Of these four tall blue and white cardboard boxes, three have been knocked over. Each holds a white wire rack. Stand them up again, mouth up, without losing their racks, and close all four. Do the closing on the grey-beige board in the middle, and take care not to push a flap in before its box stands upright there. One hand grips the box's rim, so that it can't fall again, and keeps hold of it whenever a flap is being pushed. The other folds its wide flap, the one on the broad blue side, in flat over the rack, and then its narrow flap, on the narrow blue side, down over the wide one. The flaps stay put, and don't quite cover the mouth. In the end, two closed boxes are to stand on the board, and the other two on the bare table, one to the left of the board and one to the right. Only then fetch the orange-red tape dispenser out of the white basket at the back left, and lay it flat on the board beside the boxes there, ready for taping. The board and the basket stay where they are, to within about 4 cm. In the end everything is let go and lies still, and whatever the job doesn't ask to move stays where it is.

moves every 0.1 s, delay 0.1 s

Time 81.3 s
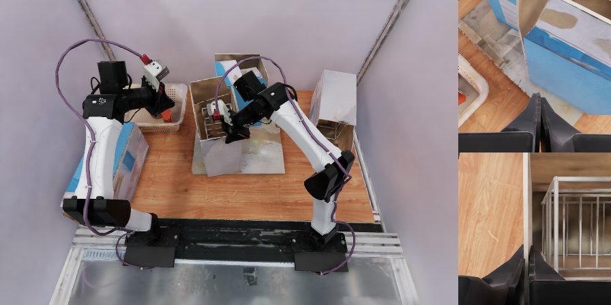C560 R493668359427567486479497598003 L453646383566547559567501425000

R500502499
R499503499
R499502499
R499502499
R499502499
R499502500
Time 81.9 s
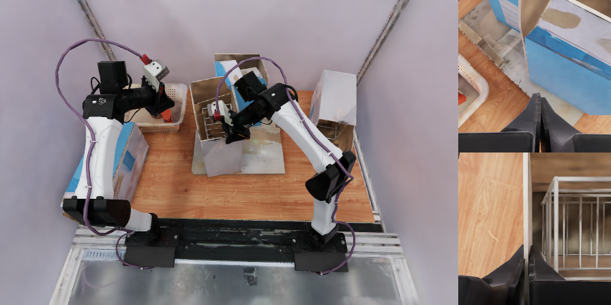C560 R493668358427567487479496598003 L453646383566547559567501425000

R499502500
R499502500
R498502500
R499502500
R499502500
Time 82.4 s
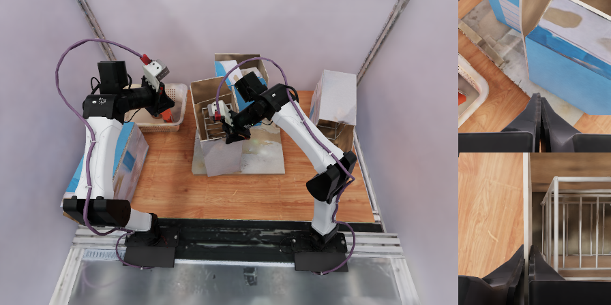C560 R493668358427567487479496598003 L453646383566547559567501425000

R499502500
R499502499
R499502499
R499502499
R499502499
R499502499 L513498503500497499500
R499502499 L527495506500494499500
R499502499 L535493507499495500500
R499502499 L536492506499497500500
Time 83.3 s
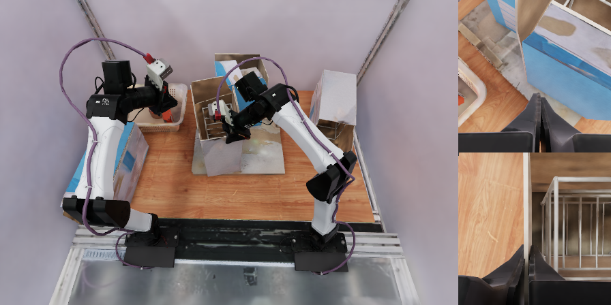C560 R493668359427567487479496598003 L457645383565547560567500426000

R499502499 L528494509498496502500
R499502499 L526495513497495504500
R499502499 L528501513496496506500
R499502499 L528507510495497507500
R499502499 L524517507493497507500
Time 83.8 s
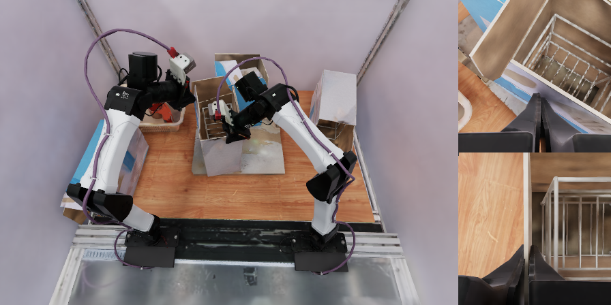C560 R493668359427567487479496598003 L471644386564550559567501426000

R499502499 L522521506493498507500
R499502498 L520524505493498507500
R499502499 L519525504494498507500
R499502499 L517527503494499507500
R499502498 L515528502495499507500
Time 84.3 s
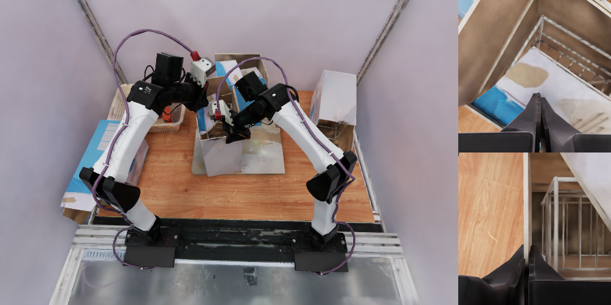C560 R493668359427567487479496598003 L481652388559559555567501426000

R499502499 L512532502495499506500
R499502499 L511537502495499506500
R499502499 L508535502496500504500
R499502499 L506530503498500503500
R499502499 L504520503
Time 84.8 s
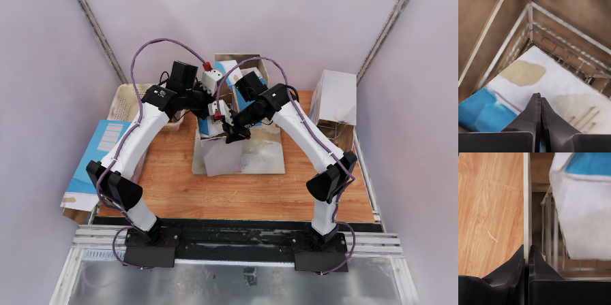C560 R493668359426567487479496598003 L484662387556565551567501426000

R499502498 L501520498497500503500
R499502497 L498522492493500505500
R499502497 L496525488491500506500
R499502497 L495509484490501506500
R499502497 L493492481489502506500
R499502497 L495476484492505501500
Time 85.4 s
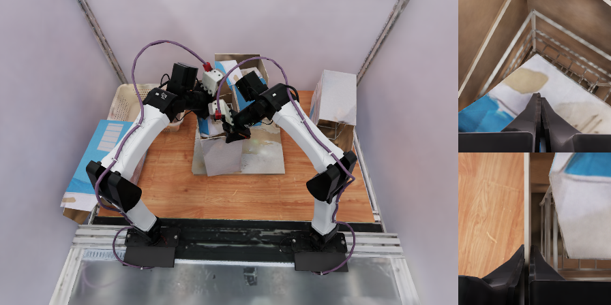C560 R493668359426566487480496598003 L485662388556564552567501426000

R499502498 L500461492499508495500
R499502498 L501452497505513487500
R499502497 L501446502508517481500
R499502498 L500442505511520478500
R499502498 L501439506513522476500
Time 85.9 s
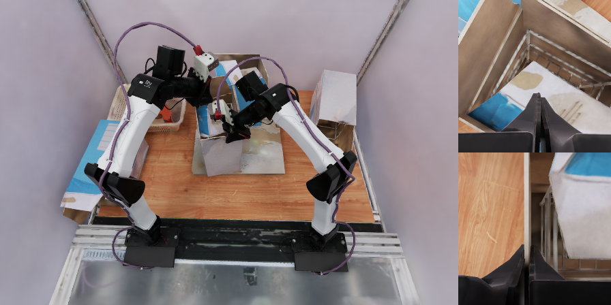C560 R493668359426566487480496598003 L483645388567555550562497421000

R499502497 L501441512515524476500
R499502497 L499444519516525476500
R499502498 L495458532516525479500
R500502498 L492473541516524482500
R500502498 L492494544515524486500
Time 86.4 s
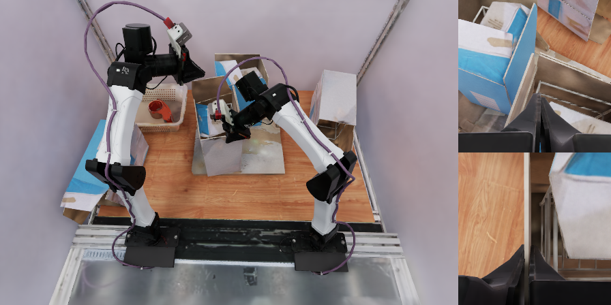C560 R493668359426566487480496598003 L478626399587526542545496411000

R500502498 L492509544515524489500
R500502498 L501525528513524492500
R499502498 L509535515512523495500
R499502498 L516540497509520497500
R500502498 L519541489506517498500
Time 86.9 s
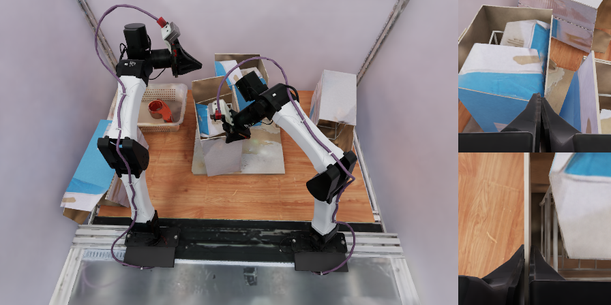C560 R493668359426566487480496598003 L475637415596512525525499403000

R500502498 L517533486503513499500
R499502498 L515516482503510499500
R500502498 L510495483506507499500
R499502498 L507489484506506499500
R500502498 L505487486506505499500
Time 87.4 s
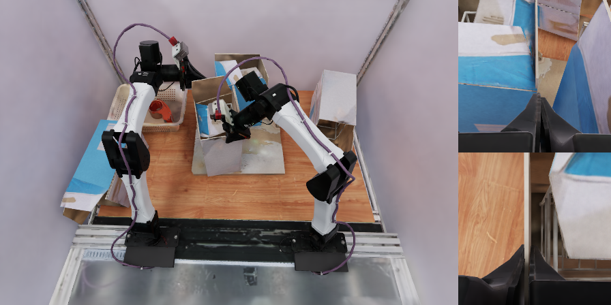C560 R493668359426566487480496598003 L479652414598512515516496401000

R500502498 L505488486505505499500
R500502498 L505488487504504499500
R500502498 L505489487503504499500
R500502498 L504490488503504499500
R499502498 L503493492502503499500
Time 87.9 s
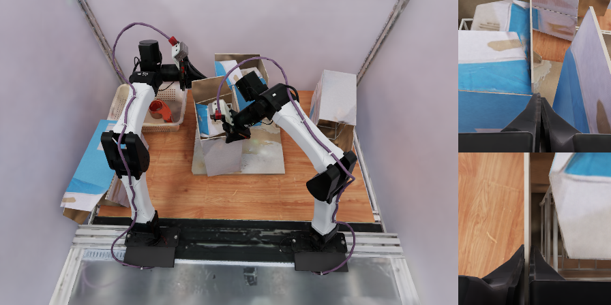C560 R493668359426566487479496598003 L479649412599511513513500401000

R499502498 L501499497
R499502498 L500504501
R500502498 L500505502
R500502498 L500504502
R499502498 L500503502
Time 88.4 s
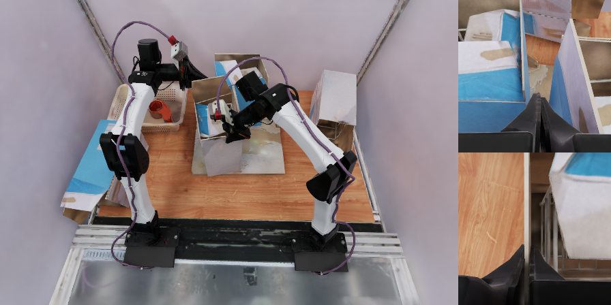C560 R493668359426566487479496598003 L480647410599510511511502401000

R500502498 L500503502
R500502498 L500502502
R500502498 L500502502
R500502498 L500502502
R500502498 L500502502
R500502498 L500502502
R500502498 L500502502
R499502498 L500502502
R500502498 L500502502
R500502498 L499502502
R500502498 L499502502
R500502498 L500502502
R499502498 L495497497498498501500
R500502498 L490493492498498501500
R500502498 L491495481497497503500
R500502498 L493496471497497506500
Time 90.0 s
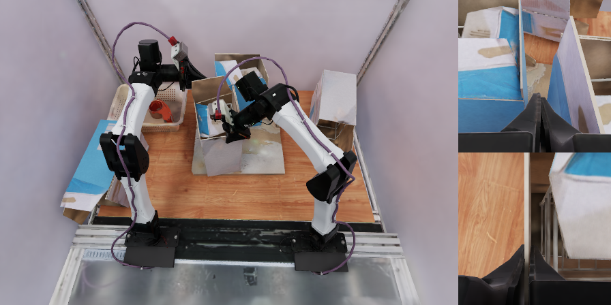C560 R493668359426566487479496598003 L480649410599510511511499401000

R500502498 L497498460498498512500
R500502498 L497499454498498517500
R499502498 L501501457500499519500
R500502498 L504504459501499520500
R500502498 L505508462501499520500
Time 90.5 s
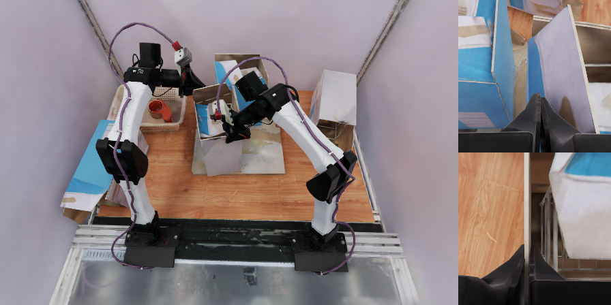C560 R493668359426566487479496598003 L480650401596524513514497401000

R500502498 L504510466502499520500
R500502498 L503513472502499520500
R500502498 L503515476503499519500
R499502498 L504517480502500516500
R500502498 L505518483501501514500
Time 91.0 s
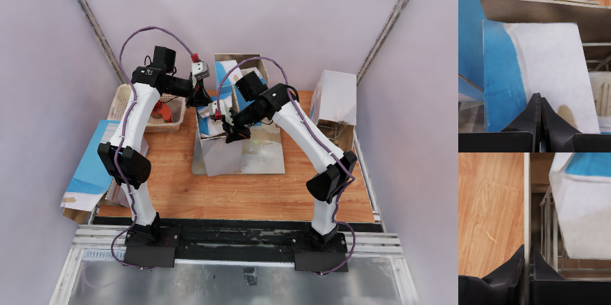C560 R493668359426566487479496598003 L484658391588546512514499401000

R500502498 L502512486501501509500
R500502498 L498508490500501506500
R500502498 L498508490498501504500
R500502498 L498507491497501504500
R500502498 L498507491497501504500
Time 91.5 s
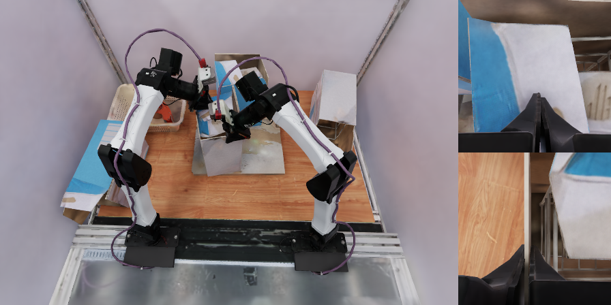C560 R493668359426566487479496598003 L485660390585551513514503401000

R500502498 L498507491497501504500
R500502498 L498507491497501503500
R500502498 L498506492497501503500
R500502498 L498506492496500502500
R500502498 L498506493496500502500
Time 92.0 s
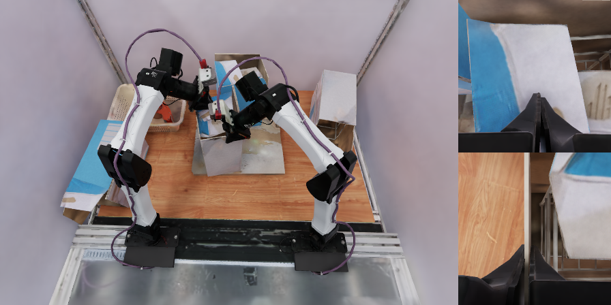C560 R493668359426566487479496598003 L485660390584552513513505401000

R500502498 L498506493496500502500
R500502498 L499506494496500501500
R500502499 L499506494495500501500
R500502499 L499506494495500501500
L499506494495500501500
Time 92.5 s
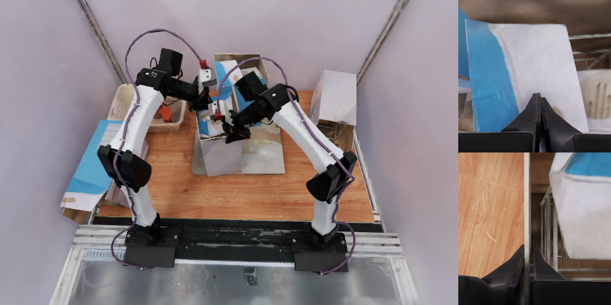C560 R493668359426566487479496598003 L485660389584553514512506401000

R504495503501502500498 L495483484494501499500
R507489507505504500498 L491460473493502496500
R508487507505505500498 L487440466496503490500
R509486508506505500498 L485428468504503483500
R509486508506505500498 L483431464505503480500
R510487507505505499498 L479429463506502479500
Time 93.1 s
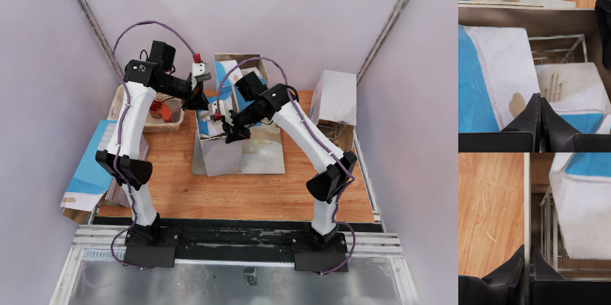C560 R493668359426566487479496598003 L481649379585552508512497401000

R510483506506505499498 L484429468511503481500
R511478506506504499498 L488433474514503483500
R522471499506504499498 L489451492514500486500
R533465493507503499498 L487466508514497488500
R554464489508505499498 L473478522514491489500
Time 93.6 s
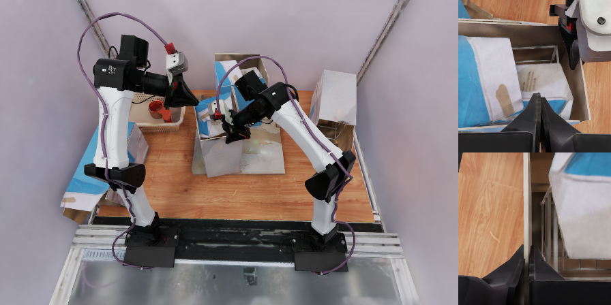C560 R493668358427567485478498598003 L474633371591540512514500401000

R572462488509507500498 L462483533516485488500
R586460494510510500498 L451491532517481489500
R590464501510513499498 L446495528518480489500
R582474510509515498498 L451496518518483491500
R575487515507516497498 L458498513518486492500
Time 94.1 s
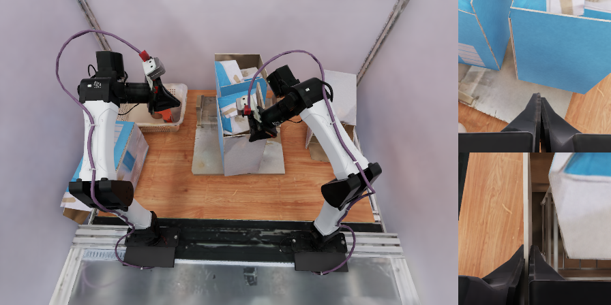C560 R515660356425566491486497599003 L457641378587535535539497408000

R562494514505515496498 L471495509516491494500
R551494512506513496498 L480492507514495495500
R536489506508510497498 L490483507513499497500
R526486504509507497498 L495480505512501497500
R520492502510505498498 L498479504511502497500
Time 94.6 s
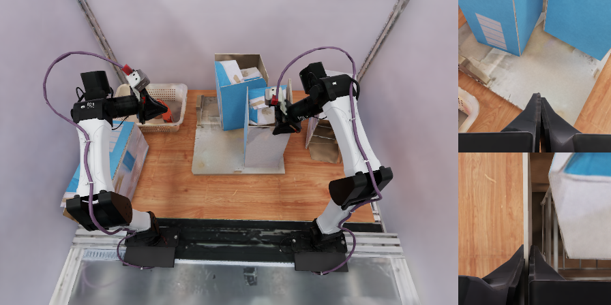C560 R532662364426567502502499600003 L447648379582531548551498414000

R516499502511504498498 L498479504511502497500
R515504500510504498498 L498479504511502498500
R514501500509504497498 L498479504511502498500
R514495503510504498498 L498479504511502498500
R513493504510504498498 L499480504511502498500
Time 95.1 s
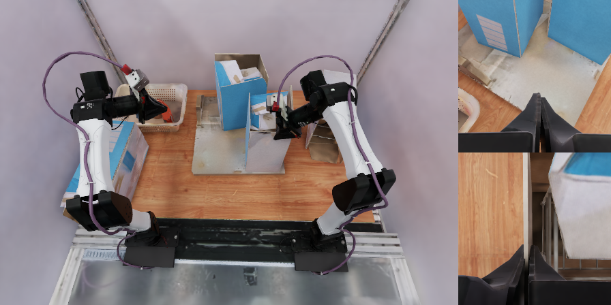C560 R533668363426567502502500600003 L447647379582530548551498414000

R514495503509504497498 L500483504509502499500
R513497503508504497498 L500488503507502500500
R508500504504502498498 L500494503504501500500
R502503503501501499498 L499497503
R502503505 L498504504499499501500
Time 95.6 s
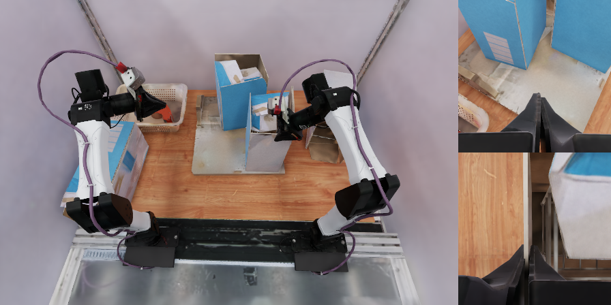C560 R534668361425566504503498600003 L447643379584524549549504413000

R503503505 L498511505495498501500
R503503505 L498511504494498501500
R503503505 L498511504494498501500
R503503504 L497510504495497501500
R503503504 L497509503495497501500
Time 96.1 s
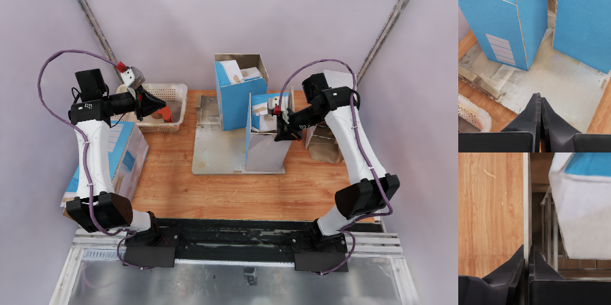C560 R534668361425566504502497600003 L447643380584524549549505413000

R503503504 L497509503495497501500
R503503504 L497509502496498501500
R503503504 L498508502496498501500
R503503504 L498506501497499501500
R503503504 L499503500
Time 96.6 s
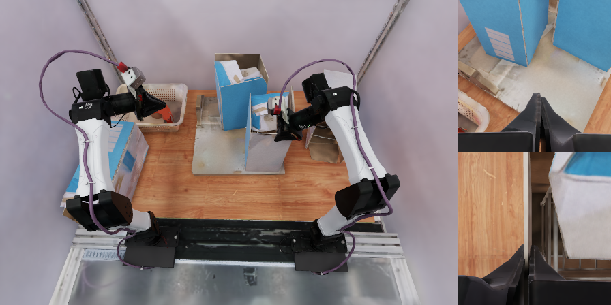C560 R534668361425566504502497600003 L446645381583527549551501414000

R503503504
R503503504
R503503504 L501497500
R503503504 L501497500
R503503504 L500498500
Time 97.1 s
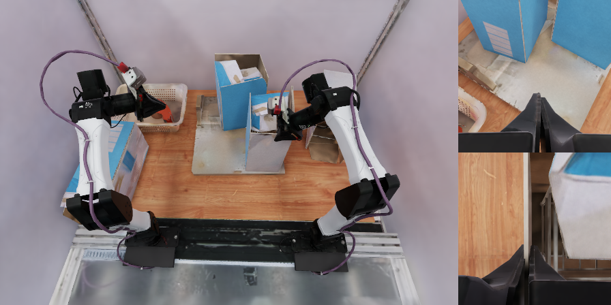C560 R534668361425566504502497600003 L446645380583528549551500414000

R503503504
R503503504
R503503504
R506502501499502497519
R509501498498503496519
